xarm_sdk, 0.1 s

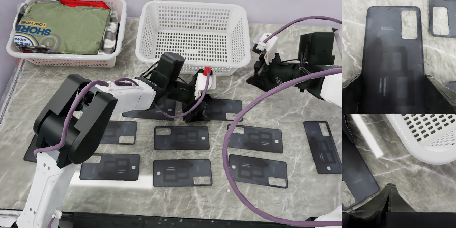R 432 -219 100, 51 64 -57, 82 -56 11, 2. L 386 -105 19, -5 -92 -39, -100 6 -1, 75. Camera 9 12 702, 46 0 -89, 1 -100 0
right.set_servo_cartesian([431.8, -219.2, 100.3, 169.4, -54.5, 64.6])
right.set_gripper_position(19)
left.set_servo_cartesian([385.9, -105.1, 18.8, -178.8, -67.2, -94.7])
left.set_gripper_position(748)

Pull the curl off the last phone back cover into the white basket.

right.set_servo_cartesian([441.1, -225.4, 105.9, 166.0, -54.7, 67.5])
right.set_gripper_position(0)
left.set_gripper_position(621)
